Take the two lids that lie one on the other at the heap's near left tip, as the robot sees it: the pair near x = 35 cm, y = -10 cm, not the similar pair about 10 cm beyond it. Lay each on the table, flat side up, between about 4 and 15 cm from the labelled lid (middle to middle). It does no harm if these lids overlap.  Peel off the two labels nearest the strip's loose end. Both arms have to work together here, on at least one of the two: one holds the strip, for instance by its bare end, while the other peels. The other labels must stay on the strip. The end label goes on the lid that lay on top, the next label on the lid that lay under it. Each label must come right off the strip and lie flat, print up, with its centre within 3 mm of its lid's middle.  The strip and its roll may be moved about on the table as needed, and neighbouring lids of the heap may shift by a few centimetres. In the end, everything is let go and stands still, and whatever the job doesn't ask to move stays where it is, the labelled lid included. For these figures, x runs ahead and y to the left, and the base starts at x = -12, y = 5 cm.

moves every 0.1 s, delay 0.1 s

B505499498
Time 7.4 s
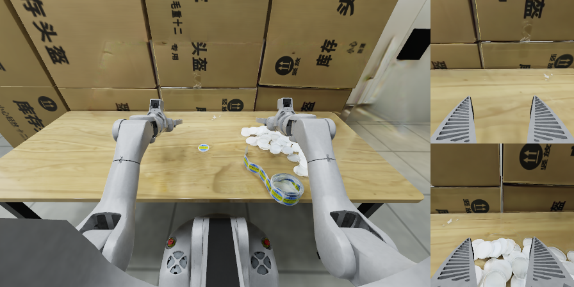C538 R567611439501544590600500499119e553589284 L443613438498545589600501502119e435590283 E500539

B509498499
B514497499
B518495500
B520494500
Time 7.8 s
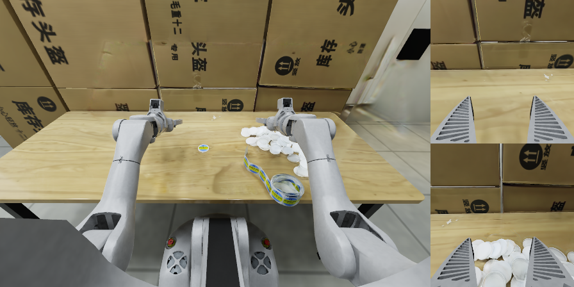C538 R569608439502544590600500498119e554586284 L445609438498545589600501501119e437587283 E500539

B521494500
B521493500
B521494500
B521493500
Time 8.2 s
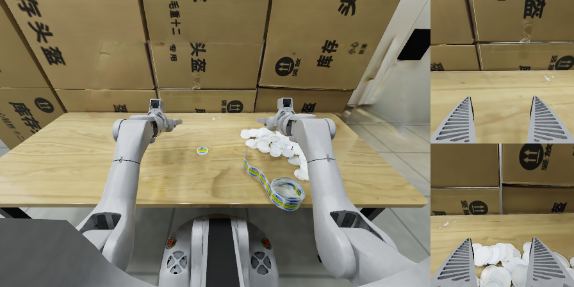C538 R570610437502544590600500498119e555588281 L446611436499545589600501501119e438588281 E500539

B521494500
B521493500
B521494500
B521493500
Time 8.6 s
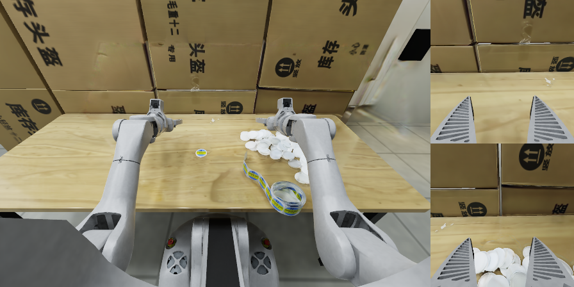C538 R567610439501544590600500499119e554588284 L444611437497545589600501502119e437589282 E500539

B521493500
B521493500
B521494499
B521494500
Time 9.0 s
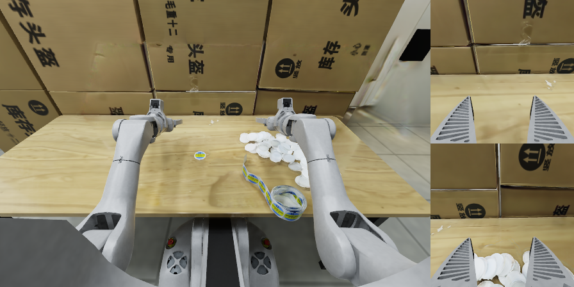C538 R565614439502544590600500498119e551592284 L442615439499545589600501501119e433593283 E500539

B521494500
B521494500
B521493500
B521493500
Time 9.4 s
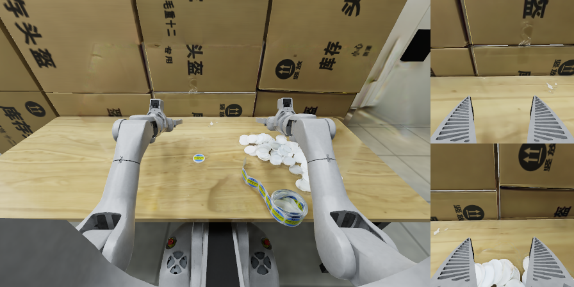C538 R562608440501544590600500499119e549586285 L439609439498545589600501502119e431587283 E500539

B521493500
B521493500
B521494500
B521494500
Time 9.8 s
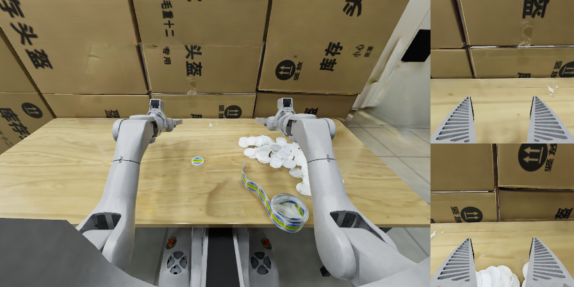C538 R568610441501544590600500499119e554588285 L445611439498545589600501502119e437588284 E500539

B521494500
B521494500
B521493500
B521493500
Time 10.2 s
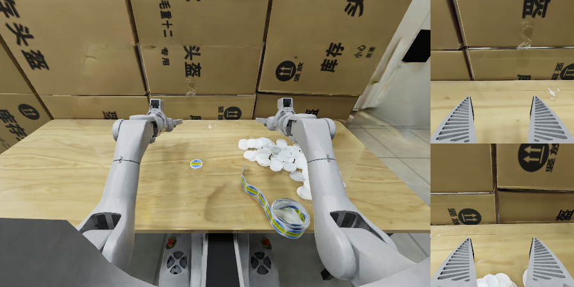C538 R570610441501544590600500499119e556588285 L446611439498545589600501502119e438589283 E500539

B521493500
B521493499
B521494500
B521494500
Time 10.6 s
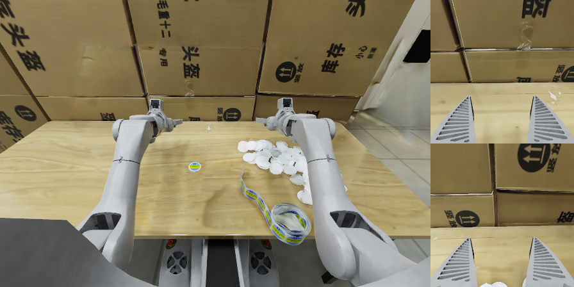C538 R567611439501544590600500499119e553589283 L443612437498545589600501501119e435589282 E500539

B521494500
B521494500
B521493500
B521493500
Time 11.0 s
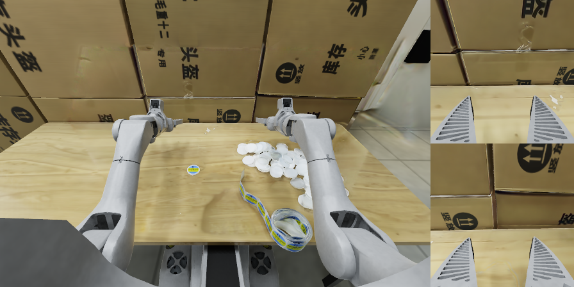C538 R566609439501544590600500499119e553587283 L442611436498545589600501502119e436588281 E500539

B516494500
B511496500
B507497500
hold
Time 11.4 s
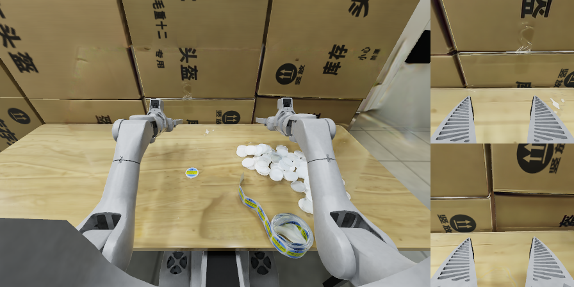C538 R566608438501544590600500499119e553586283 L443609437498545589600501502119e435587281 E500539

hold
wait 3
R493504491495494497495 L501500488502506504495
R487507481491488495495 L502499475504512508495
R486506477489485493490 L500502468505514511490
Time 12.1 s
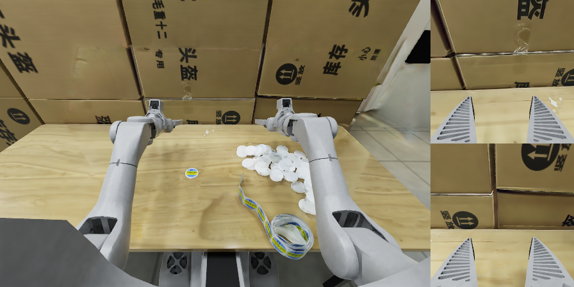C538 R563610434495550586600497507114e557586283 L443608433503542590600506494114e430587276 E500539

R488506478489485492490 L501503467505515512490
R489505478489485492490 L502503466505515512490
R489505478489485493490 L501503466504515511490
R490504478489486492490 L501503466504515511490
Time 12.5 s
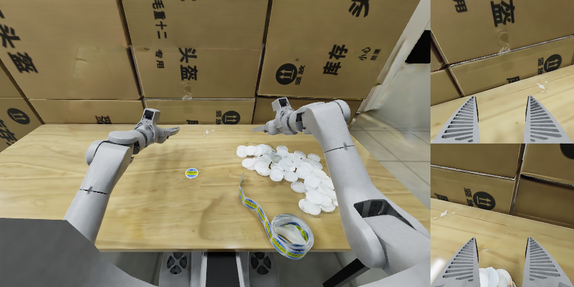C538 R556614424482564575595491530097e571583287 L444608420516537591594522475096e416587261 E500539

R491504479489486492490 L501501466504515512490
R491504479490486493490 L503501465504515512490
R494504480490486492490 L502500465504514512490
R497504480489487491490 L503501464504515512490
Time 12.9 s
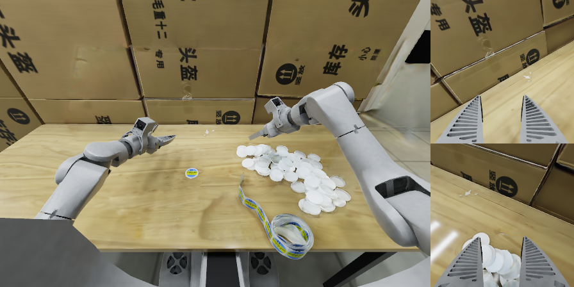C538 R546618413472576558584490553081e585574294 L445607407529535589583538459079e404581248 E500539

R505499484490488490490e537454525 L503501464504515512490
R504495487491487491490 L503501464504515512490
R495496485491486493492 L505501464503515512490
R492495487492486494500 L505501463503515512490
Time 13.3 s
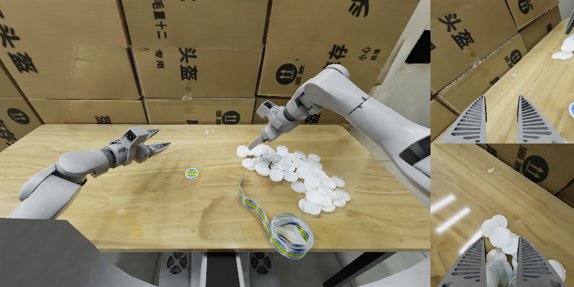C538 R543622403472588538570492571065e596560302 L446606393541535584566553446061e395573237 E500539

R490496487492486493500 L505500463503515512490
R490495489492487494500 L505501466503514511491
R490493493494489495500 L504502471503512510495
R491493496496491496500 L503502476502509508500
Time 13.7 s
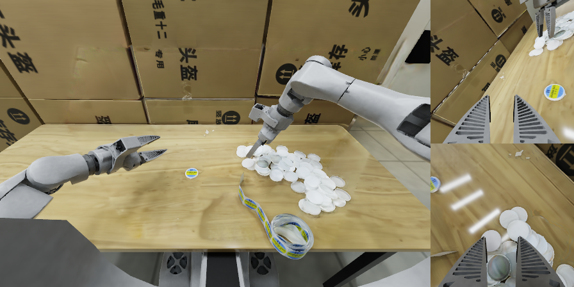C538 R540624395475594521555497583064e596549309 L448604381551537578546564439048e390566231 E500539

R494494499498495498500e498481510 L501503485500505504500
R495495499498496499500e498483509 L502502488500505503500
R496496500498496498500 L501500489501505504500
R495497498498495498500 L500500489501505504500
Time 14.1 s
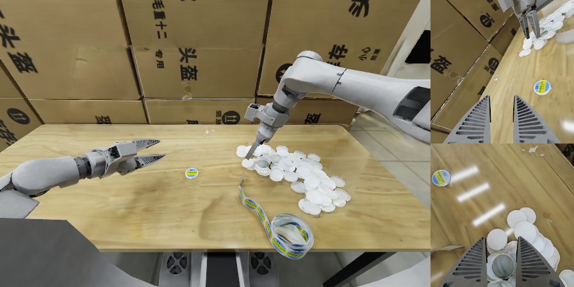C538 R538624392476596514549499587064e595543313 L448605375554539574538567437048e388562228 E500539

R495498498498496498500 L501501490501504504500
R496498499499497499500 L500501492501503503500
R496499499499497499500 L501501493500503502500
R498500498498497499500e498489505 L501501493500503502500
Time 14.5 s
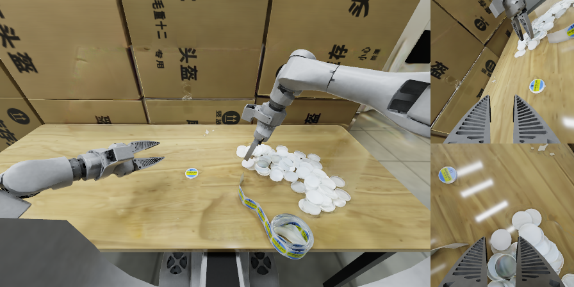C538 R536625390478597510545501589064e593540315 L448604372556540572533569436048e387560227 E500539

R497499498498497499500e497487506 L500500493501503503500
R497495503500498499500 L500501494501502502500
R498496503 L499501496
L499501499
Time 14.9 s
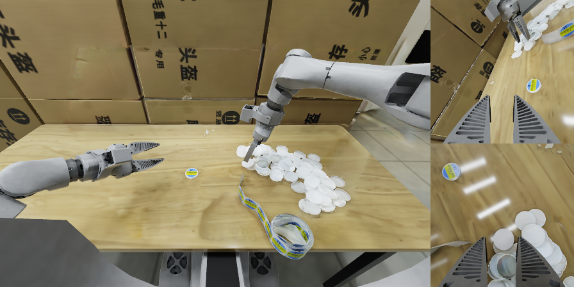C538 R535625390479597508543502590064e592538316 L448604370557541571530571436048e387559226 E500539

hold
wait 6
R500509501500496500500
R500517501500494500500
R501517503501494500500
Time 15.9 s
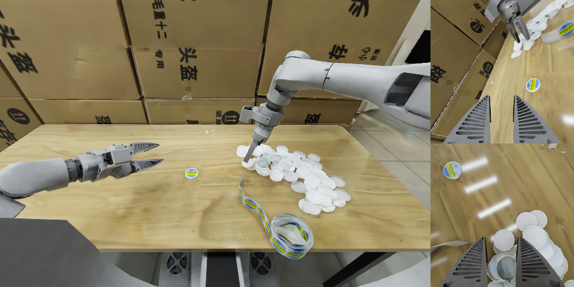C538 R535627390478597507539502592064e592538316 L448604370557541571529571436048e387559226 E500539

R501511501500497500500
R501510500500498500500
R501510501
R502511500500498499500
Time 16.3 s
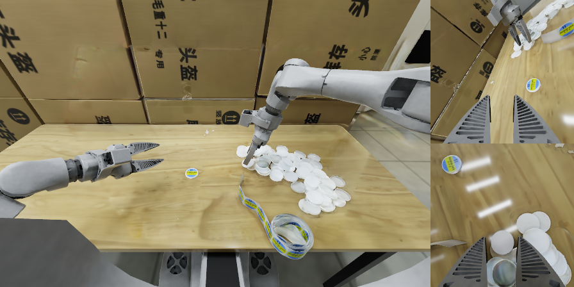C538 R535631390477597506535502594064e592539316 L448604370557541571529571436048e387559226 E500539

R502510501
R500506500
R501506500
R502507500
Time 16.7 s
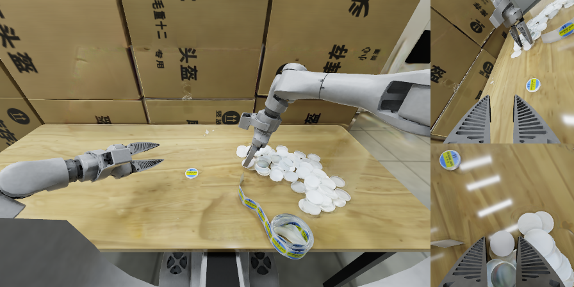C538 R535633390478597506534502594064e591540316 L448604370557541571529571436048e387559226 E500539

R502509501
R501508501
R501505501
R502502501
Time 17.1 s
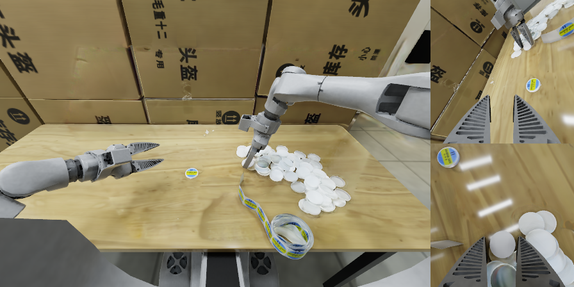C538 R535635390478597506534502594064e591541316 L448604370557541571529571436048e387559226 E500539

R502502501
R502502501
R502502501
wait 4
R500500500500500500495
R500500500500500500495
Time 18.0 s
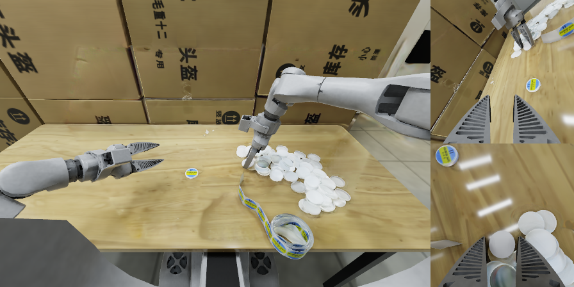C538 R535636391478597506534502594062e591541315 L448604370557541571529571436048e387559226 E500539

R500500500500500500490
R500500500500500500490
R500500500500500500490
R500500500500500500490
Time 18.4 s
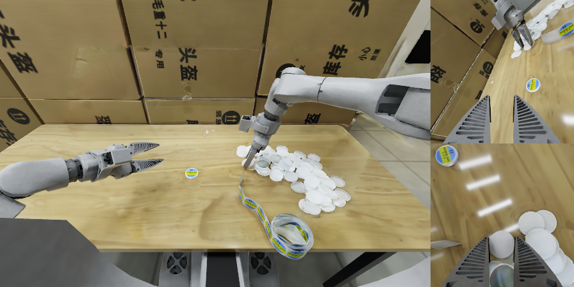C538 R535636391478597506534502594051e591541315 L448604370557541571529571436048e387559226 E500539

R500500500500500500495
R500500500500500500495
R495485499500500501495
R489470497501500502505
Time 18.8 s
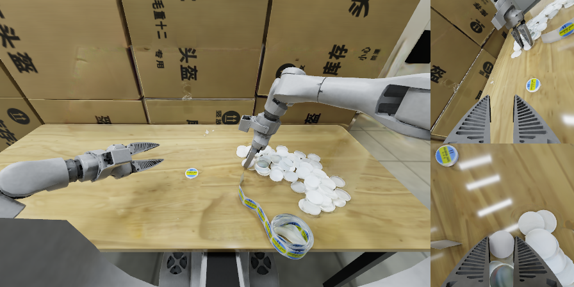C538 R535635390478597506533502594051e591541315 L448604370557541571529571436048e387559226 E500539

R476473495502500504500
R467485494502501506500
R469495491501501505500
R469499489501500505500
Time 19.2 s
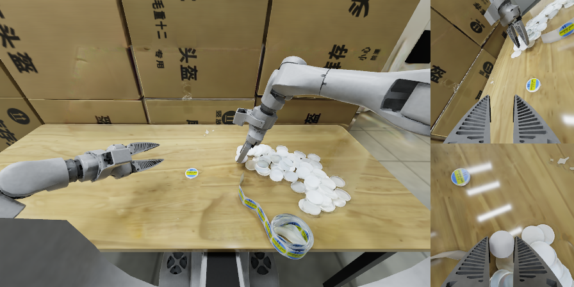C538 R525628389472596509534501594051e591541315 L448604370557541571529571436048e387559226 E500539

R464499488502500506500
R466501488501500506500
R466503487501500506500
R466502489501500506500
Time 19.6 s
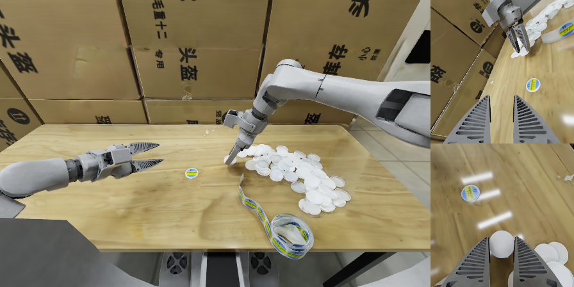C538 R511627386465593513534500594051e590546314 L448604370557541571529571436048e387559226 E500539

R469503487500500505500
R480502491
R488508494e499502500
R492512497500500501500e501501499
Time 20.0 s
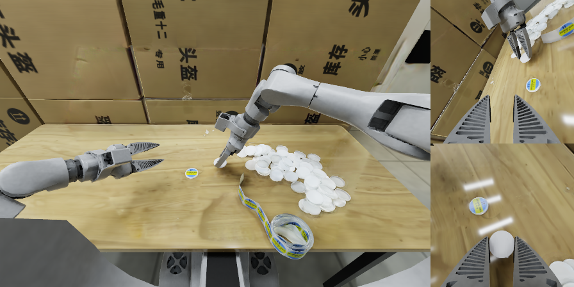C538 R503629383461591513534501594051e588550313 L448604370557541571529571436048e387559226 E500539

R494511500
R494509499
R495510497500500501500
R495508497
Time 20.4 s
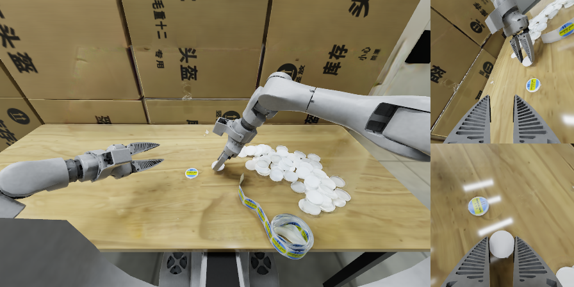C538 R501634383460591514534500594051e587551313 L448604370557541571529571436048e387559226 E500539

R497504498
R498503499
R498505500
R499507500
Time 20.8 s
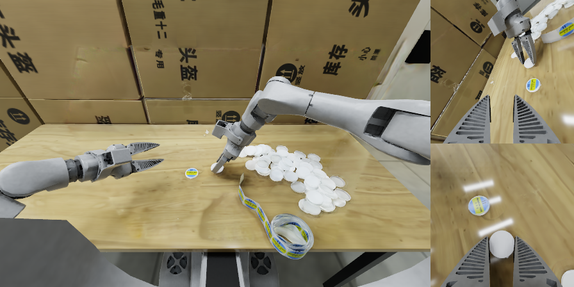C538 R501635382460590514534500594051e587552312 L448604370557541571529571436048e387559226 E500539

R499506499e502497500
R499503499e503496501
hold
hold
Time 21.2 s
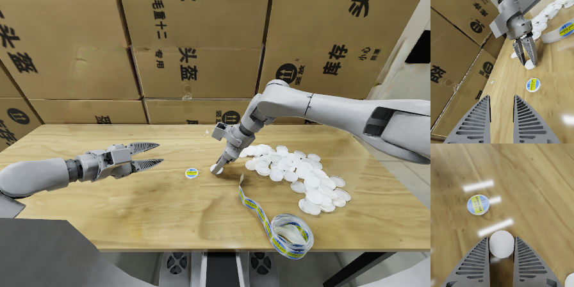C538 R500637382460590514534500594051e587552312 L448604370557541571529571436048e387559226 E500539

hold
R501500500499500501514
R501500500500500501512
R500500500500500500508
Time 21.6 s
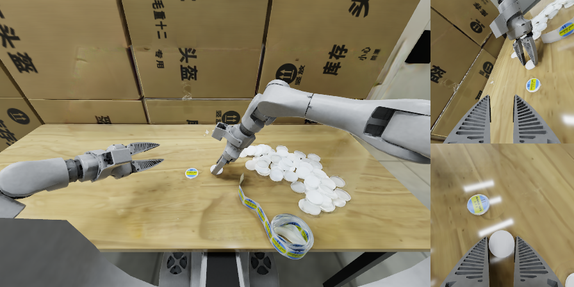C538 R501637382459590514534501594062e587552312 L448604370557541571529571436048e387559226 E500539

hold
hold
hold
R505483500500499499500
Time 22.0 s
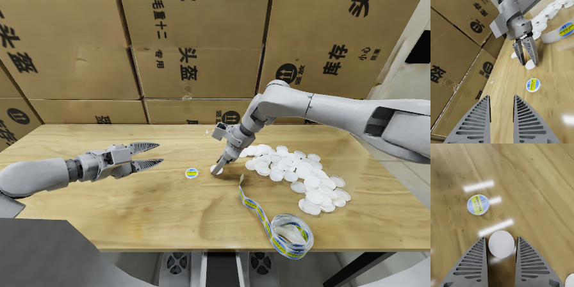C538 R500637382459590514533500594062e588550313 L448604370557541571529571436048e387559226 E500539

R509466501500497498500
R522470505500492496500
R533485508500489494500
R528490512501491496500
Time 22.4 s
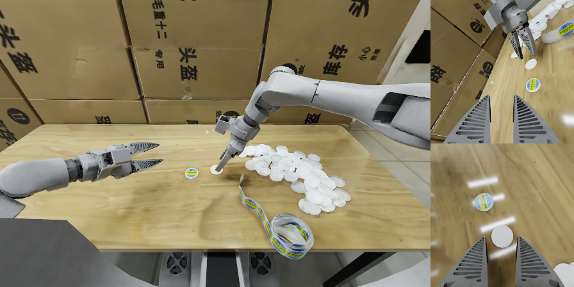C538 R508629381463593508524501597062e591544315 L448605370557541571529571436048e387559226 E500539

R528491512501490496500
R533496509500488494500
R527495510501491495500
R527495509501490496500
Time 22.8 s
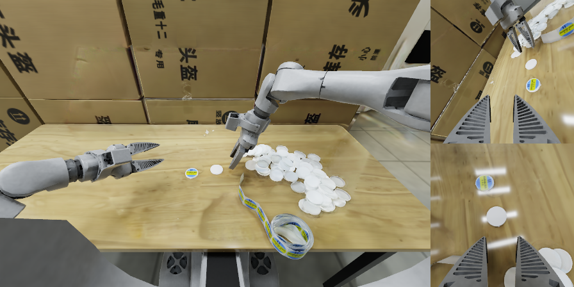C538 R519628384468595503511500599062e593537316 L448605370557541571529571436048e387559226 E500539

R530498507500488495500
R528498508500490495500
R521498507501493497500
R518499505501495498500
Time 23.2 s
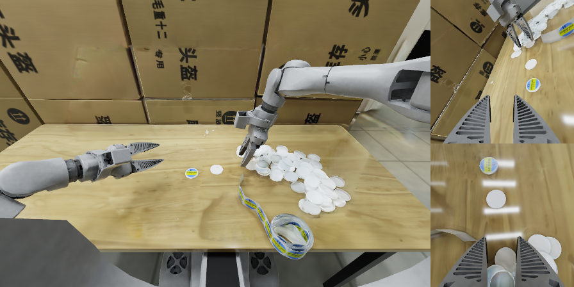C538 R530628386474597499498501600062e594534316 L448605370557541571529571436048e387559226 E500539

R517500504500497498500
R514500504500497498500
R511500503e502491501
R508500502e503490501
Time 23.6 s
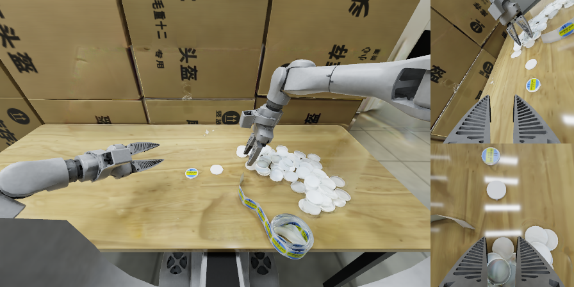C538 R536629386476597497494502600062e595533316 L448605370557541571529571436048e387559226 E500539

R506496505501498500500
R506497504
R507500502500498499500
R508501502
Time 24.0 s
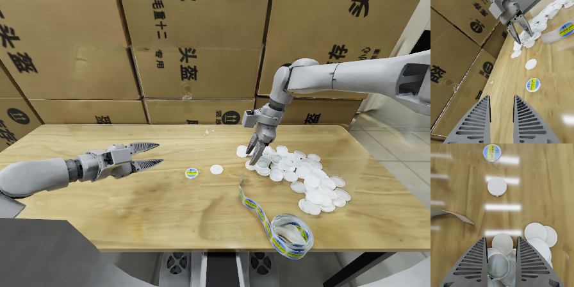C538 R538628388476597497493501600062e596530316 L448605370557541571529571436048e387559226 E500539

R505500501e501493501
R502500500e501493501
R499497504
R499499502
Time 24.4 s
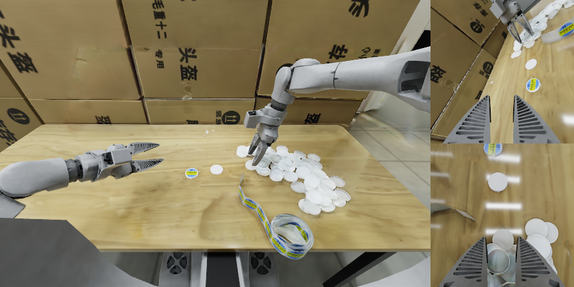C538 R540628388477597497492501600062e596529316 L448605370557541571529571436048e387559226 E500539

hold
hold
R499508500
R499514500501499500500
R499517499
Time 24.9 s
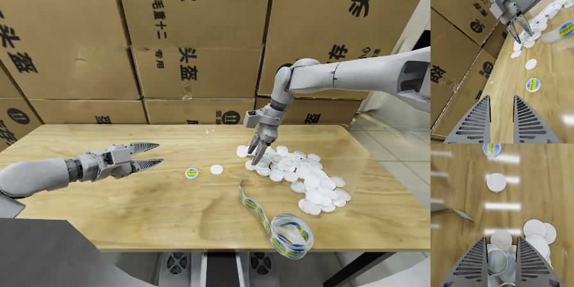C538 R539630388477597498492500600062e596530316 L448605370557541571529571436048e387559226 E500539

R500511499
R501510499
R502510500501500500500
R502510499e502499499
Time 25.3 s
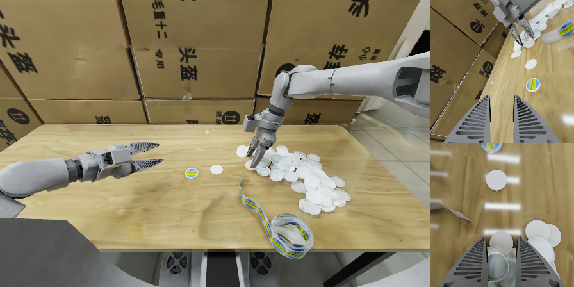C538 R539633388477597498491500600062e595531316 L448605370557541571529571436048e387559226 E500539

R502508498e501497500
R499504502
R499505502
R500507500
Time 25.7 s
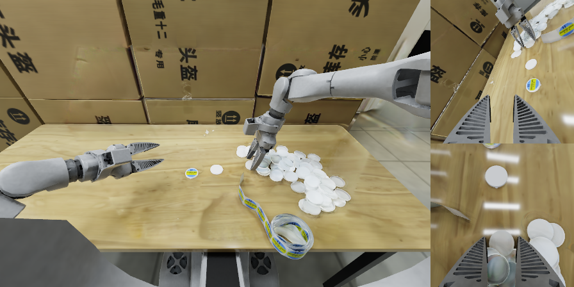C538 R539636388477597499491499600062e596531316 L448605370557541571529571436048e387559226 E500539

R500506499
R500504499
R500503499
R501502499
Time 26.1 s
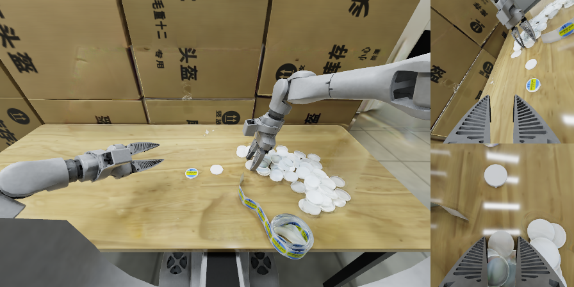C538 R539637388477597499491499600062e595532316 L448605370557541571529571436048e387559226 E500539

R501502499
R501502499
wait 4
R500500500500500500495
R500500500500500500495
R500500500500500500490
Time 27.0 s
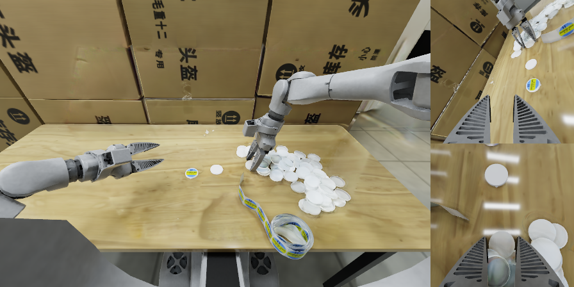C538 R539637388477597499491499600057e595532316 L448605370557541571529571436048e387559226 E500539

R500500500500500500490
R500500500500500500490
R500500500500500500490
R500500500500500500495
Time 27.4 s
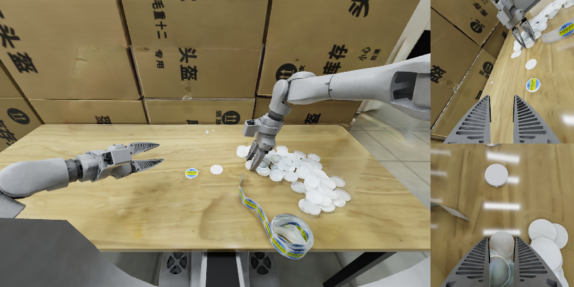C538 R539637388477597498491499600052e595532316 L448605370557541571529571436048e387559226 E500539

R500500500500500500495
R493499501500500500495
R486497502500500500505
R484485502
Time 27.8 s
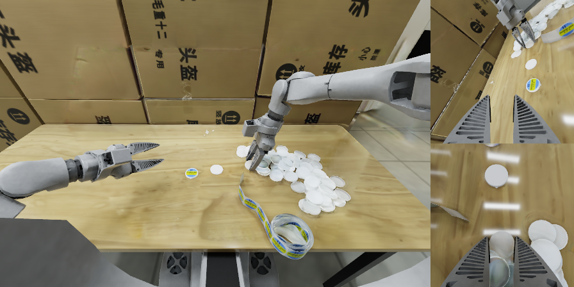C538 R537637388477597498491499600052e594531316 L448605370557541571529571436048e387559226 E500539

R484472501
R477472494
R471479486
R474486485
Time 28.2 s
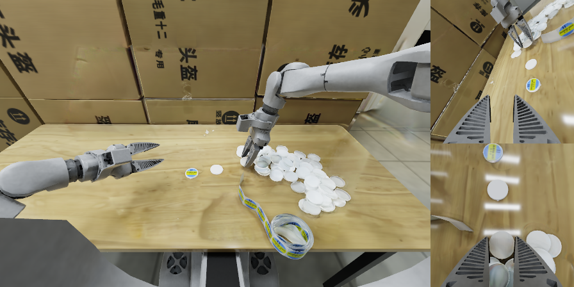C538 R530630385477597498491500600052e593528318 L448605370557541571529571436048e387559226 E500539

R474490484
R471494482
R469496480
R468497479
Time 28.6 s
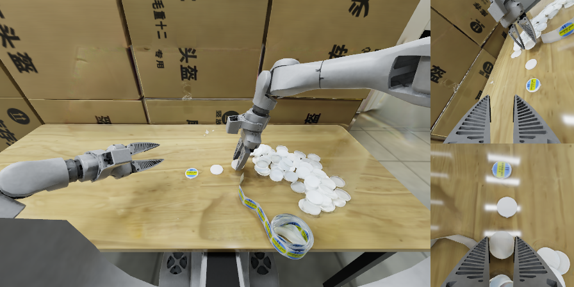C538 R519628378477597499491499600052e592527319 L448605370557541571529571436048e387559226 E500539

R468497478
R469498478499500500500
R469499478
R469500477
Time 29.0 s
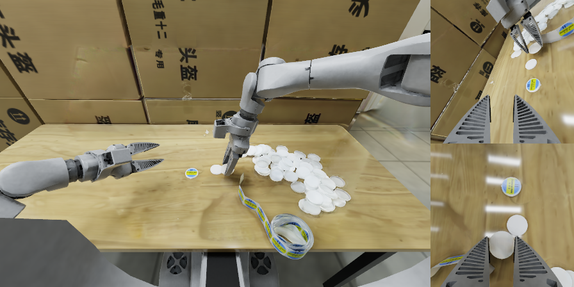C538 R508628370477597499492499600052e588527320 L448605370557541571529571436048e387559226 E500539

R471501478
R481501485
R488507490
R492512494
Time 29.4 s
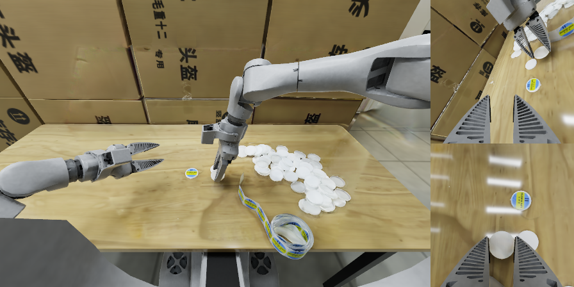C538 R500629365477597499491499600052e584529321 L448605370557541571529571436048e387559226 E500539

R492513493
R494511495
R495508496
R496506497499500500500
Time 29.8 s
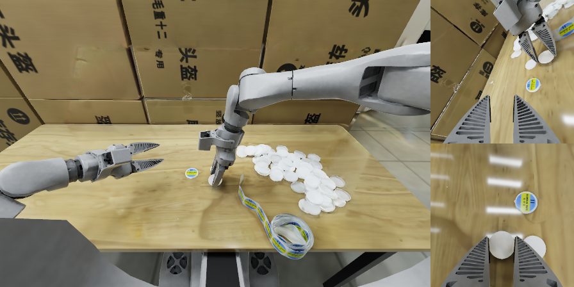C538 R498634363477597498491500600052e582532321 L448605370557541571529571436048e387559226 E500539

R497503498
R498503499
R499505499
R499507499
